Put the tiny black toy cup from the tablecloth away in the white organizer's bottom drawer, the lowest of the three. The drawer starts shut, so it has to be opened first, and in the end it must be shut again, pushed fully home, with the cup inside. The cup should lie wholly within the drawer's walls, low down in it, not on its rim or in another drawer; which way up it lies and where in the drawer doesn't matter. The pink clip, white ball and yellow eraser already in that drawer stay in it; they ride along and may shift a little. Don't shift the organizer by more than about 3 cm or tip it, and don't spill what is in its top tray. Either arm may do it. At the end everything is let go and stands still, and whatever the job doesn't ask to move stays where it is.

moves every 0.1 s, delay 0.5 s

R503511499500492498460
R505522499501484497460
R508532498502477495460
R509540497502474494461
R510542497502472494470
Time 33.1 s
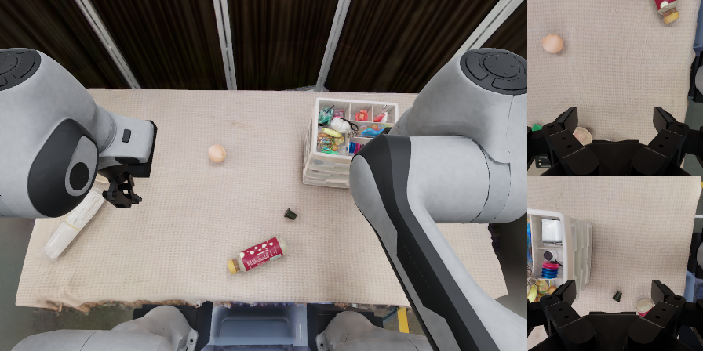C569 R553636303503600502499502400085e550553182 L429638305501600500498500400085e426554186

R510542497502472494479
R509541497502472495488
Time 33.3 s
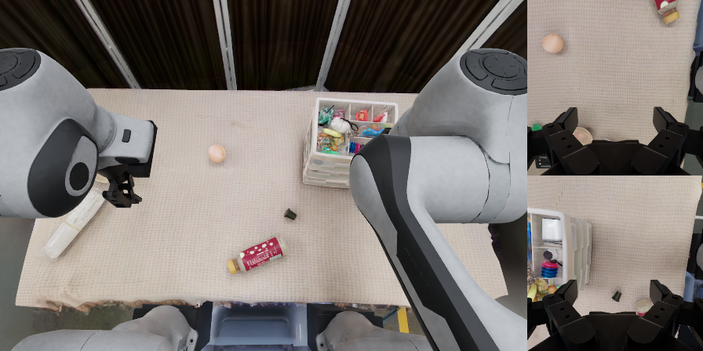C569 R553637303503600503502502400077e550553182 L429638305501600500498500400085e426554186

R508541497502471495500
R507540498502471495500
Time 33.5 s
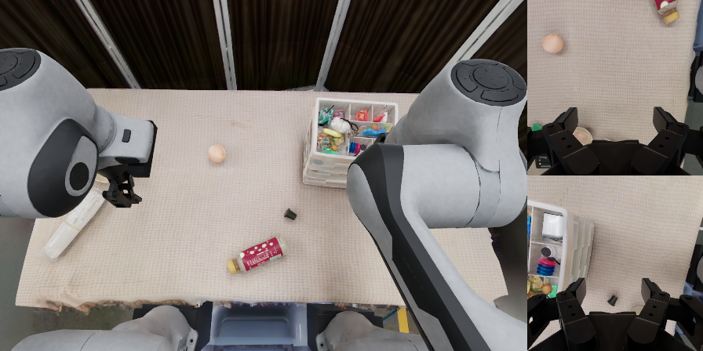C569 R554641303505600504514503401059e551553182 L429638305501600500498500400085e426554186

R506540499502471494500
R504539499502471494500
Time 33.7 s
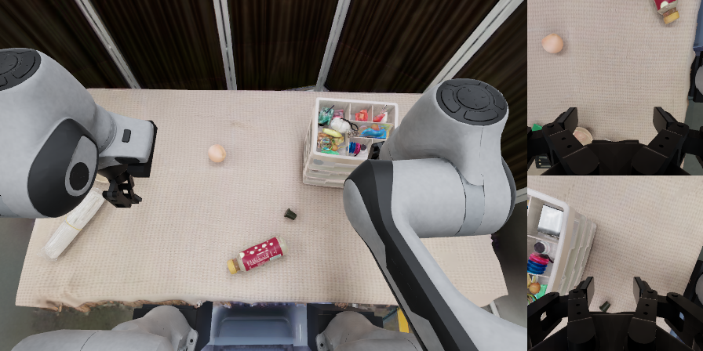C569 R555646302508600505527503404041e552553183 L429638305501600500498500400085e426554186

R502539500502471495500
R499539501504473495500
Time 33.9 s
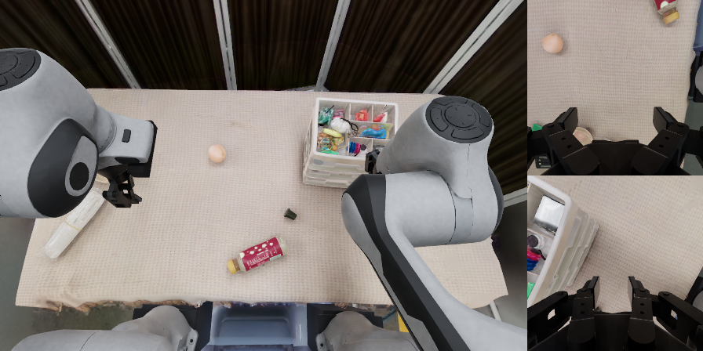C569 R557652302510599507540503408033e553553183 L429638305501600500498500400085e426554186

R498540501506474494500
R495541502509476494500
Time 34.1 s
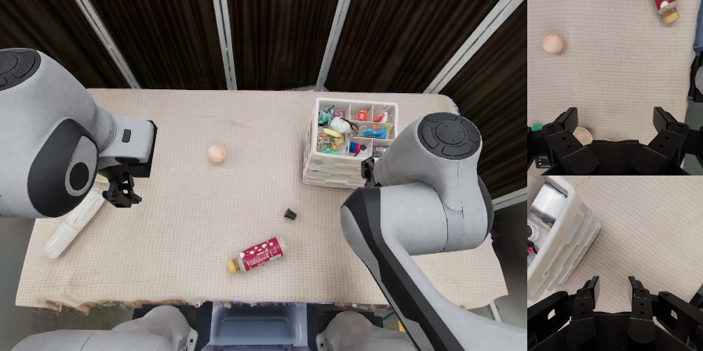C569 R558656301511599509550502413033e554553184 L429638305501600500498500400085e426554186

R494542502512477494500
R490543503514479495500e546492551
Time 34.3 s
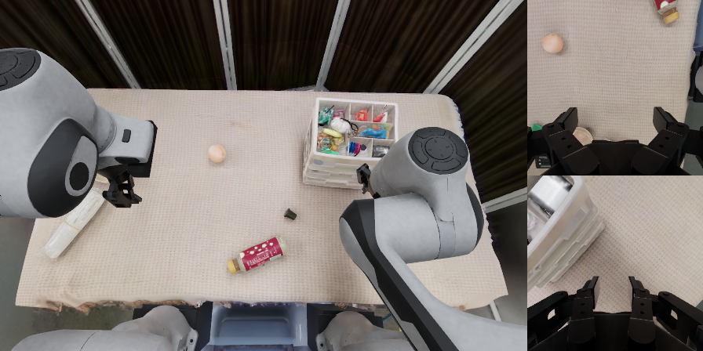C569 R559661301512599511561501421033e554552185 L429638305501600500498500400085e426554186

R482546505516478496500e521487574
R477550506517477496500e503485594
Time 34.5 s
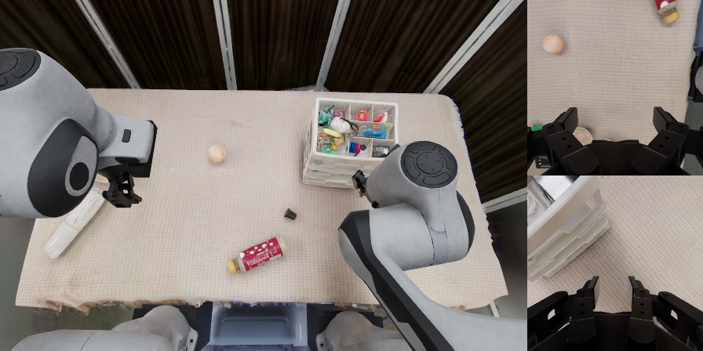C569 R559667302513598516574501433033e555551188 L429638305501600500498500400085e426554186

R474554504517475496500e493487607
R474556504516474496500e487490611
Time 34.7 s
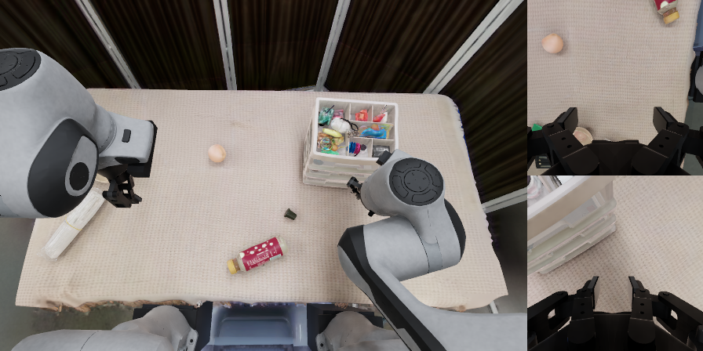C569 R559672302516596522581500442033e557550191 L429638305501600500498500400085e426554186

R476557504515474496500e481493609
R479556504513475496500e475496602
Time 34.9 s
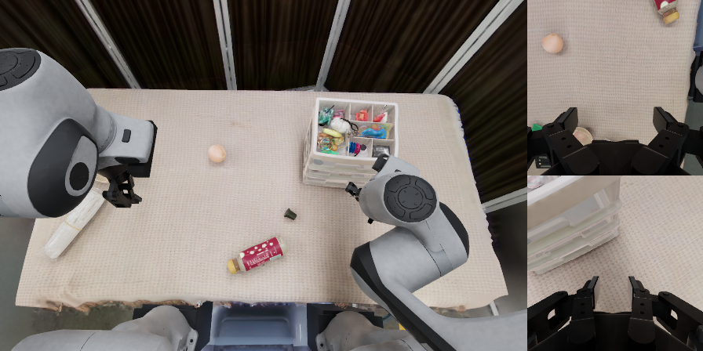C569 R560675303517595526585499447033e562550194 L429638305501600500498500400085e426554186

R485549504510478498500e474498588
R489544506509480498500e469500578
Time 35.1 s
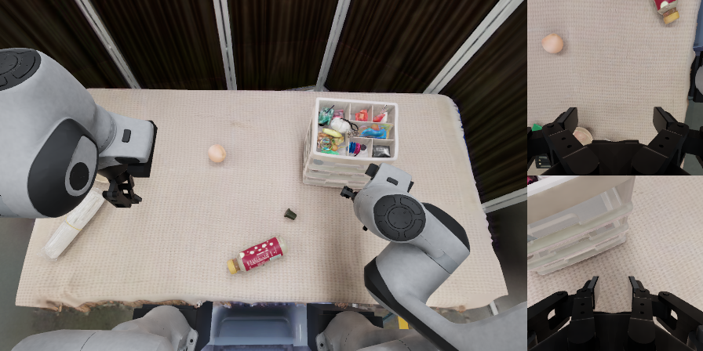C569 R559678304518592535588500453033e565549198 L429638305501600500498500400085e426554186

R493537508508483498500e466501566
R496529511507487497500e466502552
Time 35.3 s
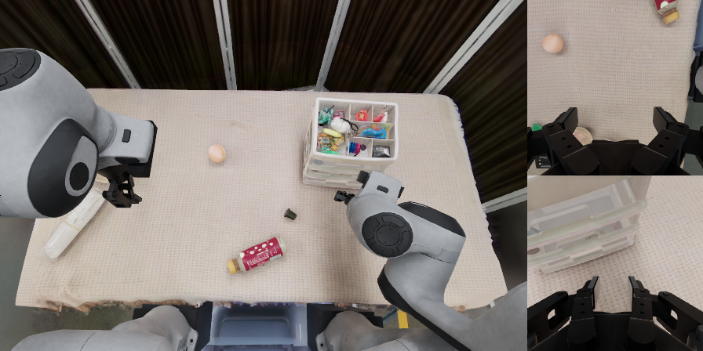C569 R556681305518589542591501458033e566548205 L429638305501600500498500400085e426554186

R497522511506491497500
R498517510505494497500
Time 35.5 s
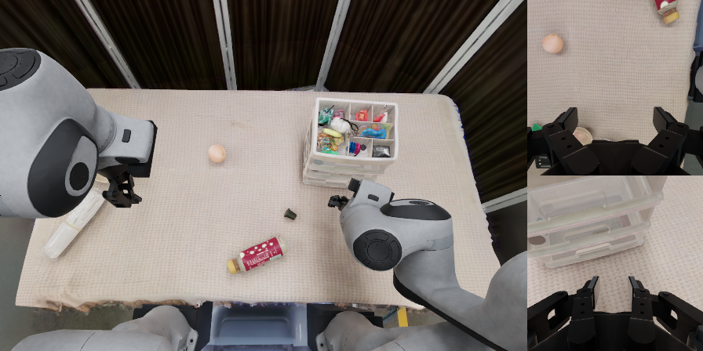C569 R553685305517586548594501465033e566547212 L429638305501600500498500400085e426554186

R499513508505495497500
R500512507505496497500
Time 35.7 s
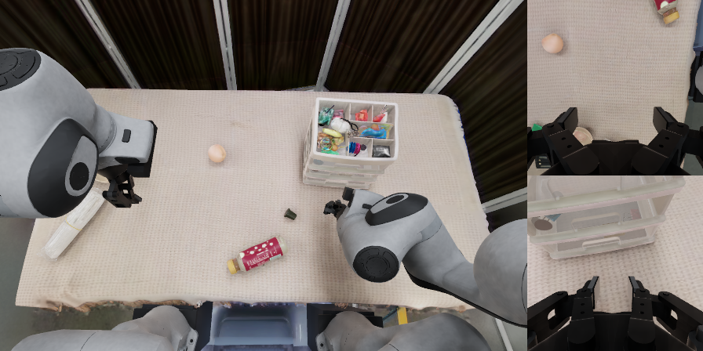C569 R550692304512583554597502476033e564546223 L429638305501600500498500400085e426554186

R501509506504497498500
R501506504503498498500
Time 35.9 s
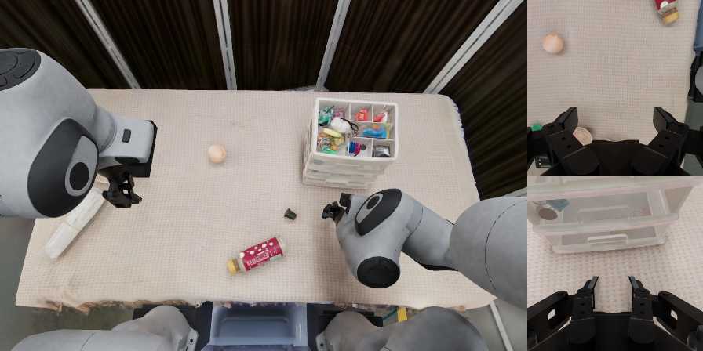C569 R549696305508581557599502483033e560547230 L429638305501600500498500400085e426554186

R502504503
R502503504
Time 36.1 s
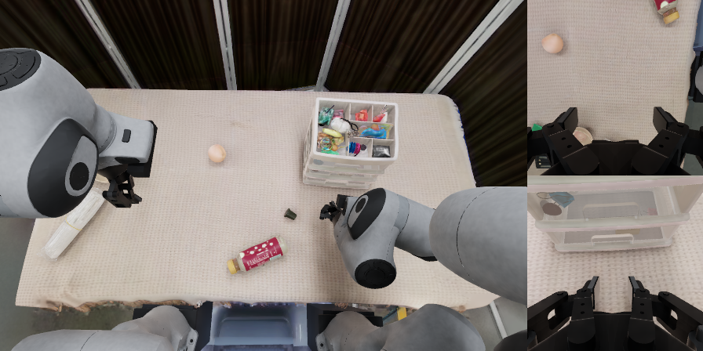C569 R548698306507580559599501487033e556547233 L429638305501600500498500400085e426554186

R502502504
R502502504
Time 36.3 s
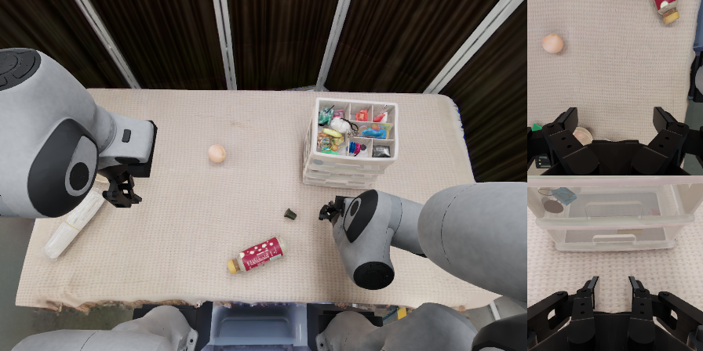C569 R548699306507579560599501488033e555547235 L429638305501600500498500400085e426554186

R502502502
R501502501
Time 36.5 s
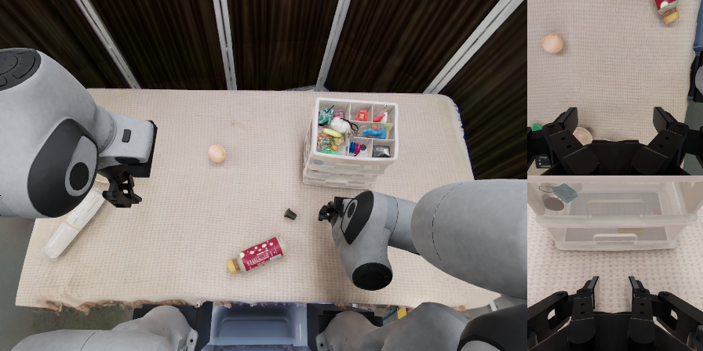C569 R548700307507579561599500490033e553547236 L429638305501600500498500400085e426554186

hold
hold
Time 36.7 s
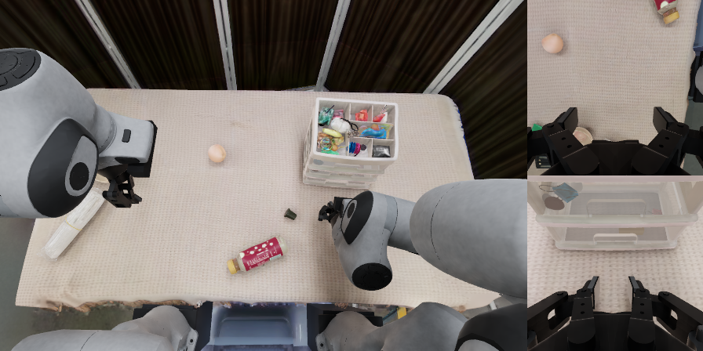C569 R548700307507579561599499490033e553547237 L429638305501600500498500400085e426554186

hold
hold
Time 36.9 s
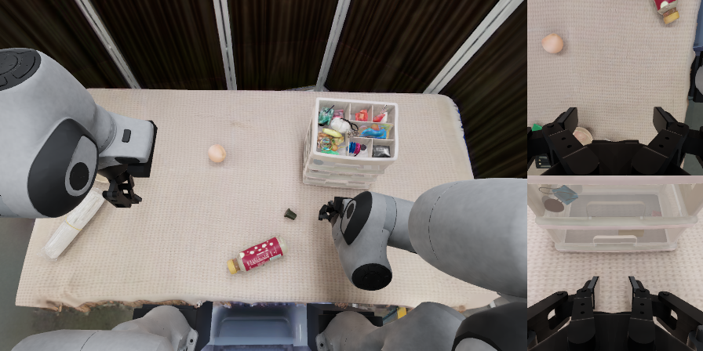C569 R548700307507578562599500490033e552547237 L429638305501600500498500400085e426554186

hold
Re506500498
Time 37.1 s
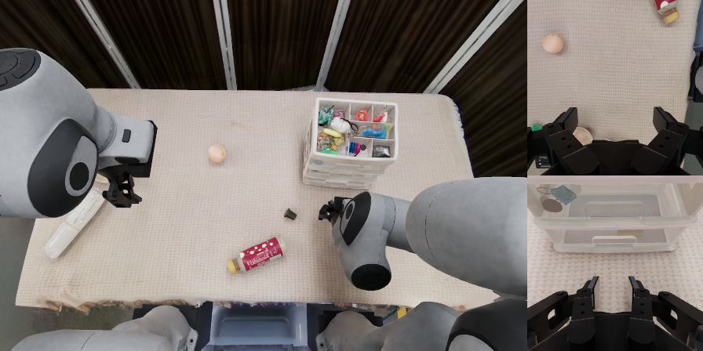C569 R548700307507578562599499489033e552547237 L429638305501600500498500400085e426554186

Re512500497
Re521500497
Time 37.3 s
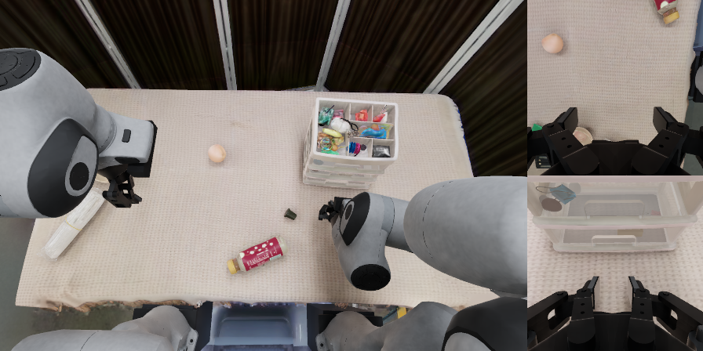C569 R548701307507578562599499489033e551548238 L429638305501600500498500400085e426554186

R497499500e535502498
R496499499e549503496
R496500497e560506495
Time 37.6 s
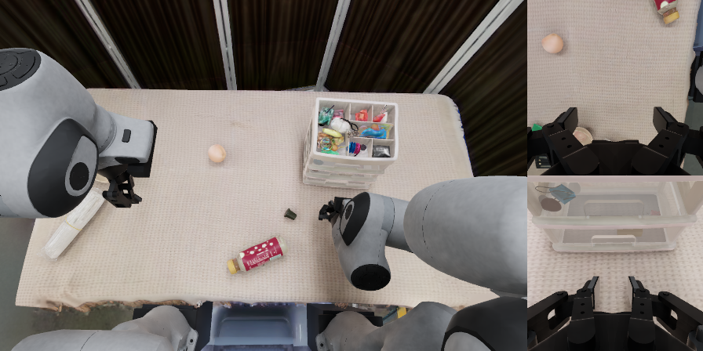C569 R549701307508578562599499489033e551548238 L429638305501600500498500400085e426554186

R497501495499504503500e566509493
R498503493499504503500e567512492
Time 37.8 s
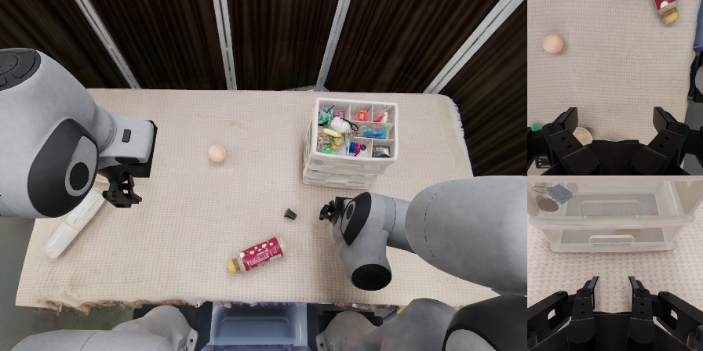C569 R549701307508578562599499488033e552548238 L429638305501600500498500400085e426554186

R499503494499503502500e563514492
R499503497e557516491
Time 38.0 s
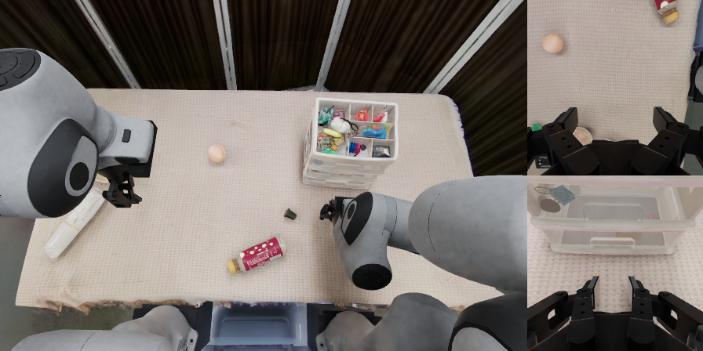C569 R549700309507577563600497492033e554548238 L429638305501600500498500400085e426554186

Re550517491
R501500502
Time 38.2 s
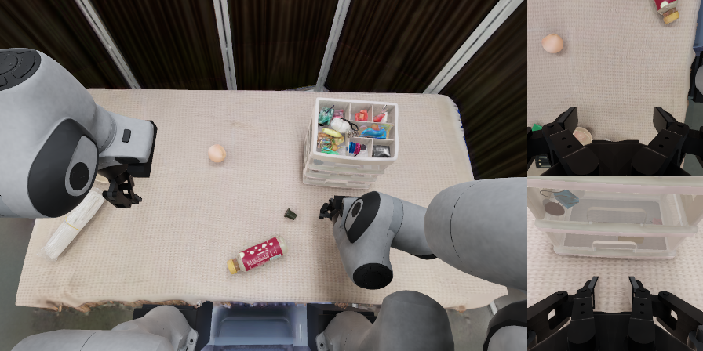C569 R549700309507577564600497493033e558548237 L429638305501600500498500400085e426554186

R502499503
R504499503
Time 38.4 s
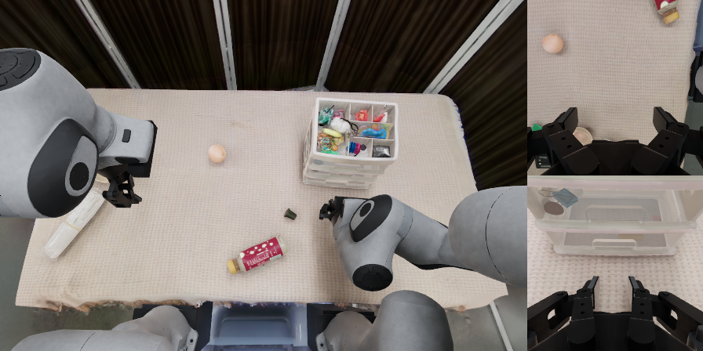C569 R549700308507577563600499491033e570550236 L429638305501600500498500400085e426554186

R506500502
R507500501
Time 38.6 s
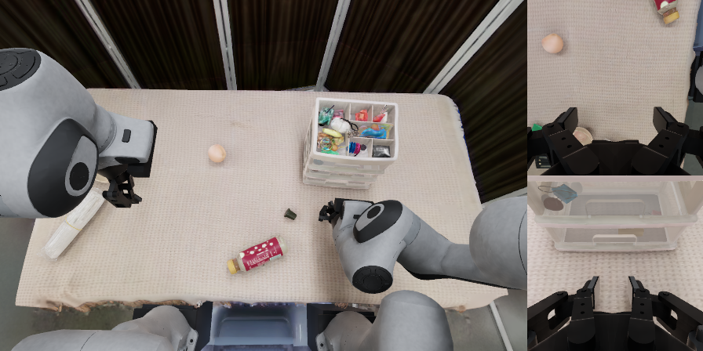C569 R548701307506578563599500490033e580552234 L429638305501600500498500400085e426554186

R506500500
R506500500
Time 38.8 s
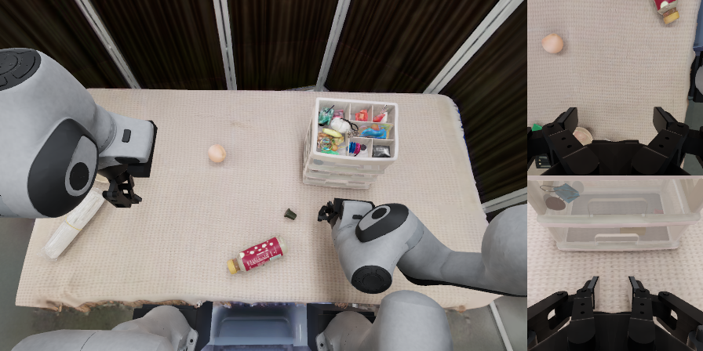C569 R547701307505578563599501490033e586554233 L429638305501600500498500400085e426554186

R505500500
R503500500
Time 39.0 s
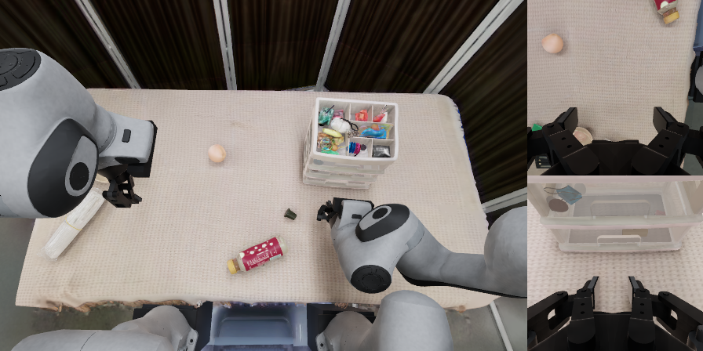C569 R547700307505577563600501490033e587555233 L429638305501600500498500400085e426554186

hold
hold
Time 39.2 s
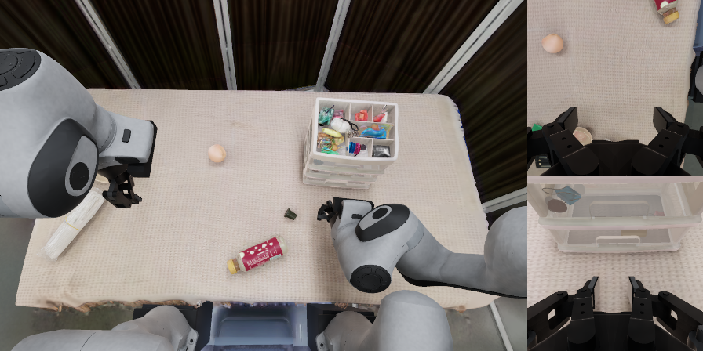C569 R547700307506577563599501490033e587555233 L429638305501600500498500400085e426554186

hold
hold
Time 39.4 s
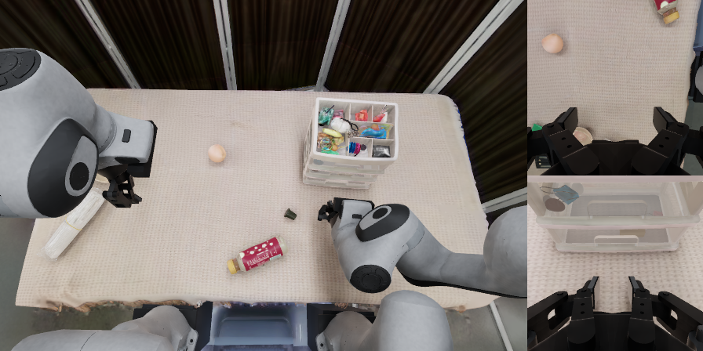C569 R548700307506577563599500490033e587555233 L429638305501600500498500400085e426554186

hold
hold
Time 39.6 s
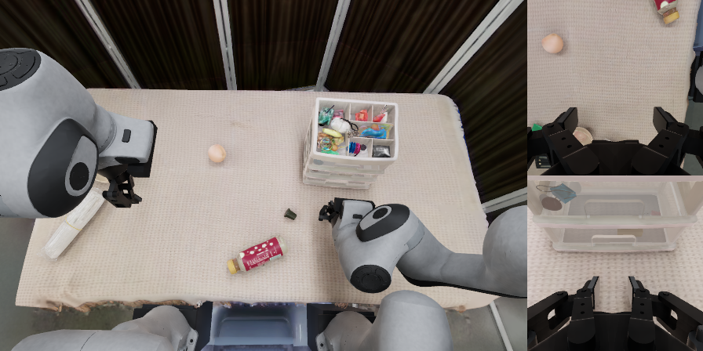C569 R549701307507577563599499490033e586554233 L429638305501600500498500400085e426554186

R500508512
R502517524500499501500
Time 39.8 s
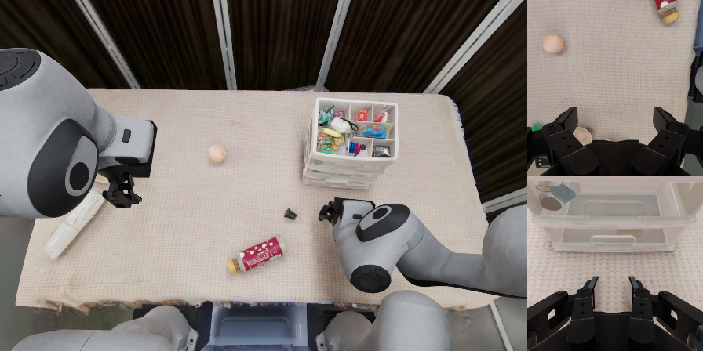C569 R549701307508577563599498490033e585554233 L429638305501600500498500400085e426554186

R501520533
R498520537501497501500
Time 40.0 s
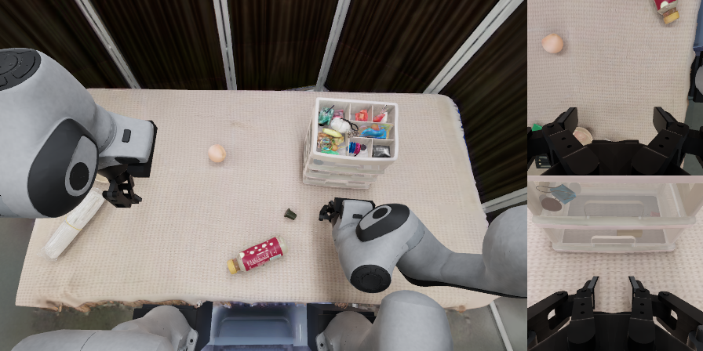C569 R549701307508577563599498490033e585554233 L429638305501600500498500400085e426554186

R495515532501496502500e533529527
R495513525501496502500e534528519
R496511520500497501500
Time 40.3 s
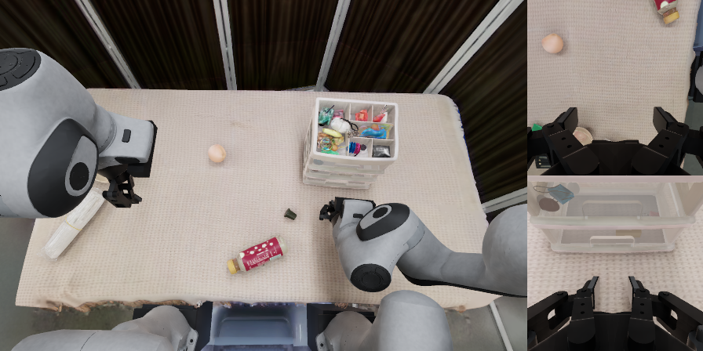C569 R549701308508577563599498489033e585554233 L429638305501600500498500400085e426554186

R496510518
R496509516e524521511
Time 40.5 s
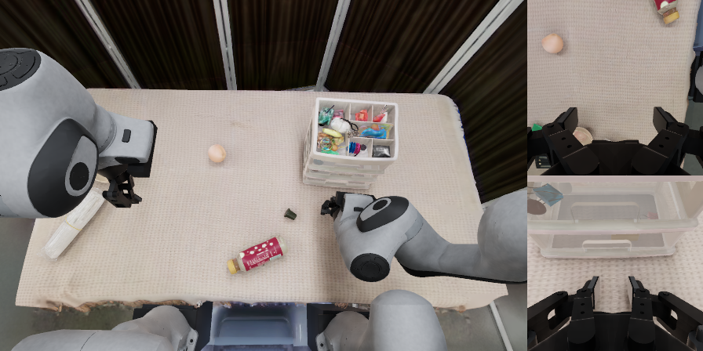C569 R551704313509578562599498488033e587557240 L429638305501600500498500400085e426554186

R495508514e521519510
R496508509
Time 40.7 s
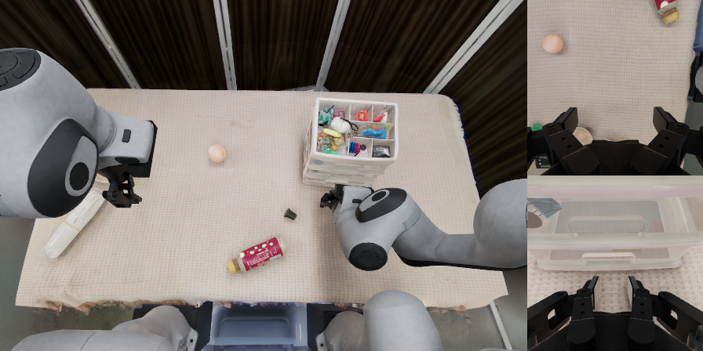C569 R551705318508577563599499488033e589559243 L429638305501600500498500400085e426554186

R496508505
R497507504
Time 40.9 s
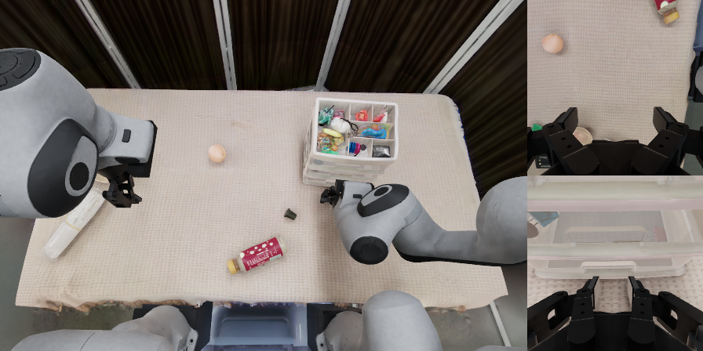C569 R552705321507577563599499489033e592561245 L429638305501600500498500400085e426554186

R497507503
R497506503
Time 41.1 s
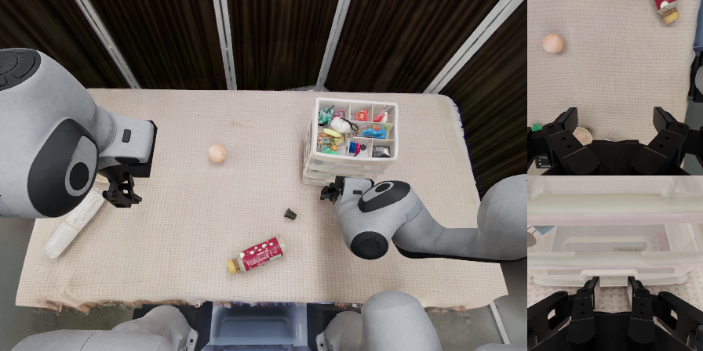C569 R552705324507577563599500489033e593563245 L429638305501600500498500400085e426554186

R497506503
R497506503500499500521
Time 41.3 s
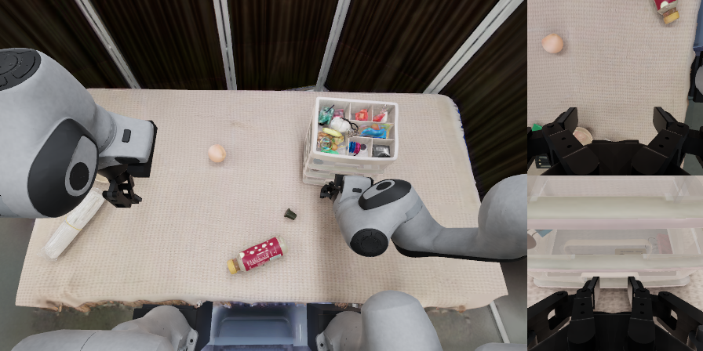C569 R551706324507577563599500490033e595564246 L429638305501600500498500400085e426554186

R498505503500499500521
R499503502500499500518
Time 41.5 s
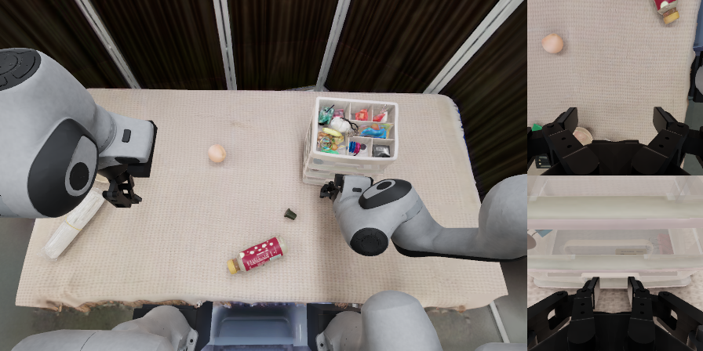C569 R551706325506578563599500490033e595564246 L429638305501600500498500400085e426554186

R500502501500500500512
hold
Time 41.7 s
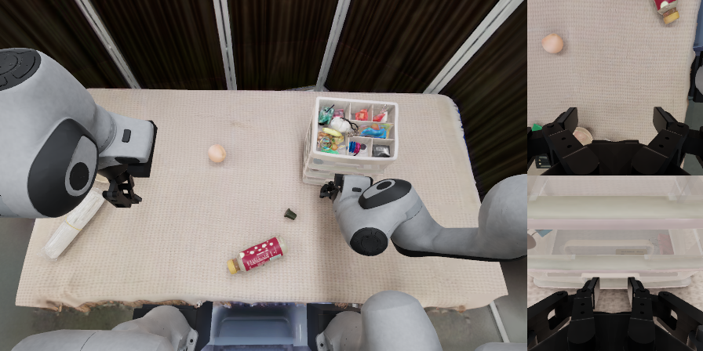C569 R551706325506577563600500490033e596564246 L429638305501600500498500400085e426554186

Re507504497
R499498497e506502494
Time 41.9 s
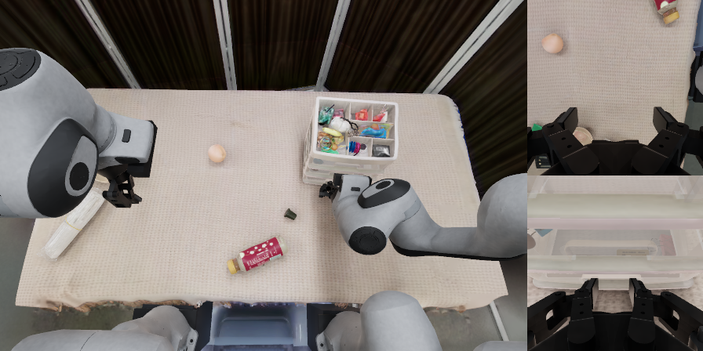C569 R551706325506577563600499490036e596565247 L429638305501600500498500400085e426554186

R499497494
R499496489
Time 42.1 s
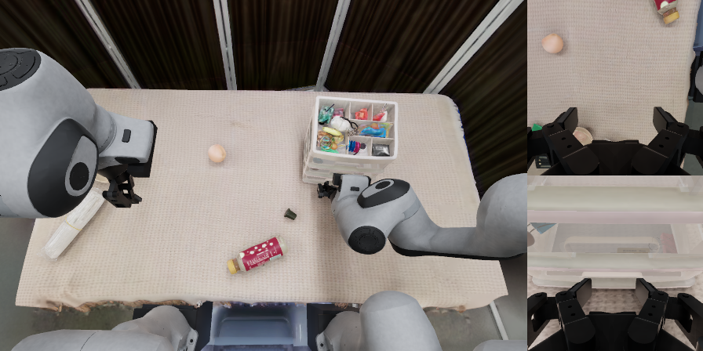C569 R551707326506578563600499491054e598566247 L429638305501600500498500400085e426554186

R498495485
R498496480
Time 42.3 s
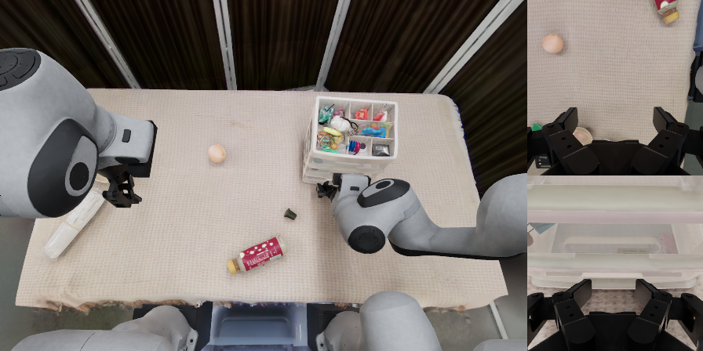C569 R551708326506578563600499491054e598567247 L429638305501600500498500400085e426554186

R497498475
R497498470e503495481
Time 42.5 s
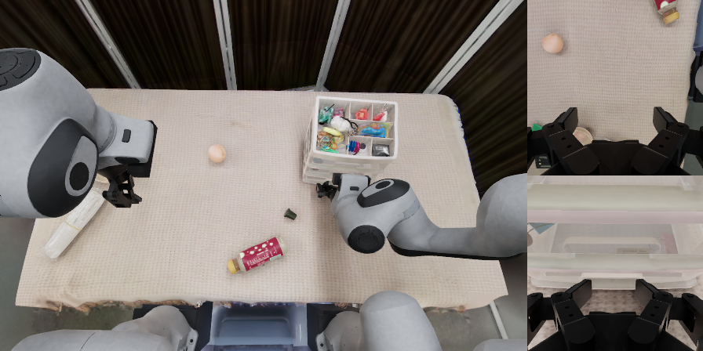C569 R551708326506578563600499491054e599567248 L429638305501600500498500400085e426554186

R497498466e503493479
R497498464
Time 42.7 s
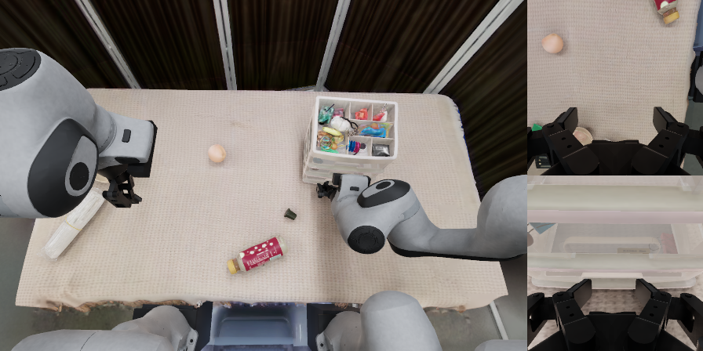C569 R551707326507577563600499491054e599567247 L429638305501600500498500400085e426554186

R497498464
R497498471
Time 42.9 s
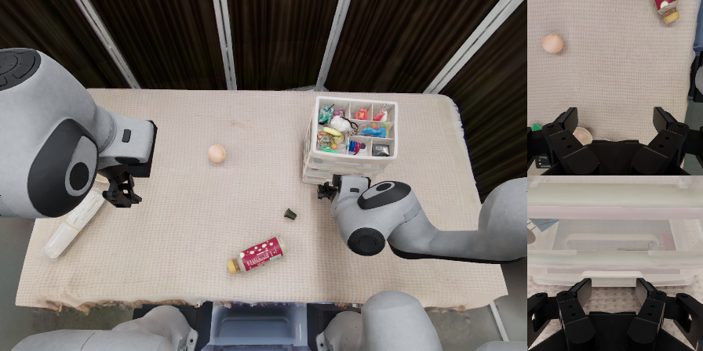C569 R551707324507577563600499490054e600567246 L429638305501600500498500400085e426554186

R498498473
R498498475
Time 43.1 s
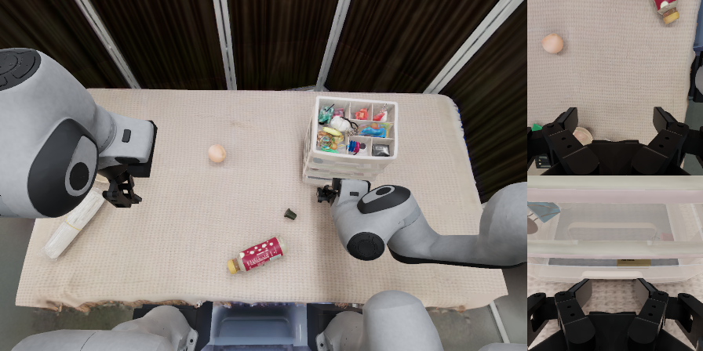C569 R550707322507578563600499490054e600567244 L429638305501600500498500400085e426554186

R498498476
R498498479
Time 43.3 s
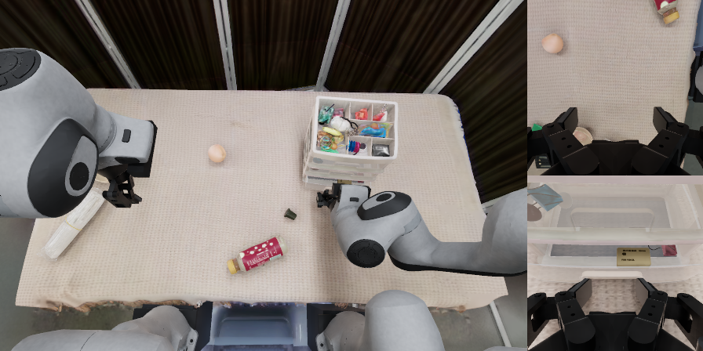C569 R550707318507578562600499490054e601567242 L429638305501600500498500400085e426554186

R498498480
R498498481e494492489
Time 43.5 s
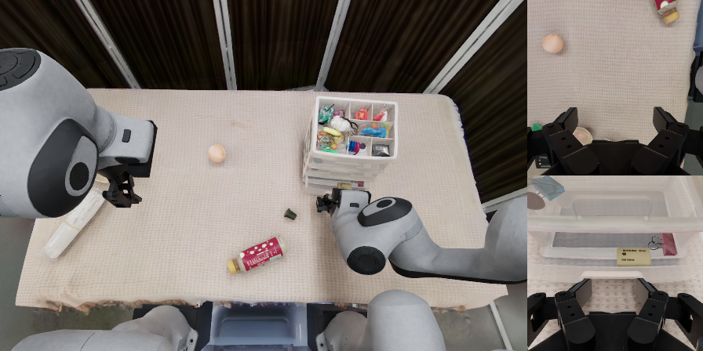C569 R550707315507578562600499490054e601566240 L429638305501600500498500400085e426554186

R498498480e494492489
R498499479
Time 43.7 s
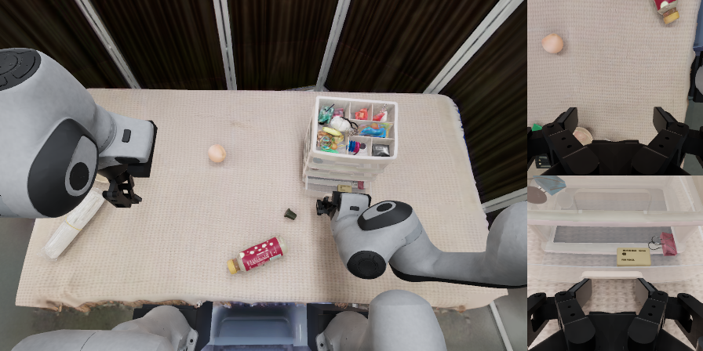C569 R549707313507578562600499490054e602566239 L429638305501600500498500400085e426554186

R498499480
R499499483
